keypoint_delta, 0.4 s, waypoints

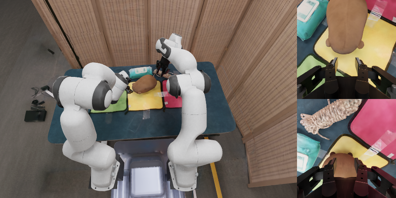R 83 1037 871, -34 89 -29, 62 -2 -78, 40. L -152 1042 718, 38 88 27, 58 0 -82, 40. Camera 1149, -1 86 52, 100 1 0

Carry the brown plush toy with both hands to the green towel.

R504521498491497514480499506 L495511512498500495509500492
